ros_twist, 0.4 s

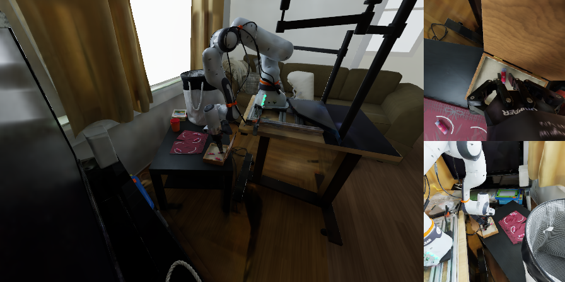R 228 264 34, -23 -12 -96, -46 89 0, 28. Camera -36 1172 744, 29 -78 -55, -94 -35 0

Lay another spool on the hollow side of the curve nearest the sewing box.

twist: {linear: {x: 0.000, y: -0.002, z: -0.010}, angular: {x: 0.00, y: 0.00, z: 0.00}}
gripper: {position: 0.027}
